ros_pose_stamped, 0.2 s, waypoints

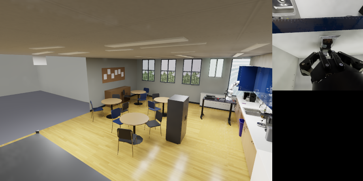R 680 -244 680, 66 3 -75, 0 100 4, 27. Camera -350 -6208 1535, -54 82 -21, 83 55 0
pose: {position: {x: 0.6799, y: -0.2444, z: 0.6800}, orientation: {x: 0.007, y: 0.936, z: 0.018, w: 0.352}}
gripper: {position: 0.0275}

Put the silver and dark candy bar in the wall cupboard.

pose: {position: {x: 0.7056, y: -0.2468, z: 0.6763}, orientation: {x: -0.004, y: 0.940, z: 0.000, w: 0.341}}
gripper: {position: 0.0002}
